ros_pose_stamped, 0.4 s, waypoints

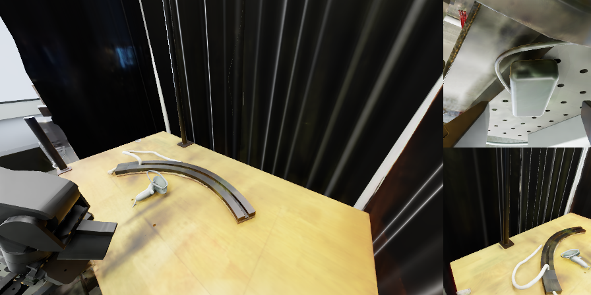R 172 -63 66, -33 52 -78, -84 -54 -1, 51. Camera 325 -460 421, 66 57 -49, 65 -76 -2
pose: {position: {x: 0.1719, y: -0.0629, z: 0.0661}, orientation: {x: -0.830, y: 0.451, z: 0.287, w: 0.159}}
gripper: {position: 0.0512}

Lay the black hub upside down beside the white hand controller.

pose: {position: {x: 0.1641, y: -0.0503, z: 0.0382}, orientation: {x: -0.828, y: 0.453, z: 0.289, w: 0.160}}
gripper: {position: 0.0510}
